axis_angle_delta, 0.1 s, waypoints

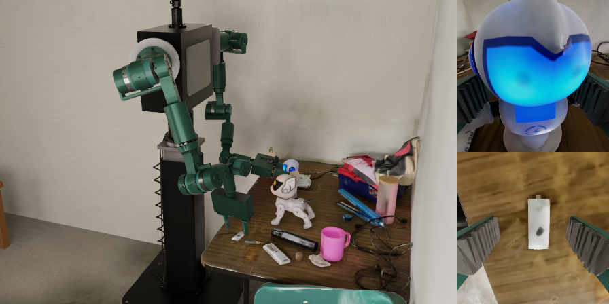R 246 -120 36, 7 25 -97, 97 -26 0, 69. L 374 279 126, 98 9 -17, 9 -100 0, 75. Base. Camera 694 -1680 936, -28 90 -34, 96 29 0

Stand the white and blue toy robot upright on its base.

right position: 0.0 0.0 0.0; rotation: 0.95 -0.30 -0.03 0.8; gripper: 6.8
left position: 0.0 0.1 -0.4; rotation: 0.49 0.81 0.31 0.3; gripper: 3.5
base: 0.0 0.0 0.0
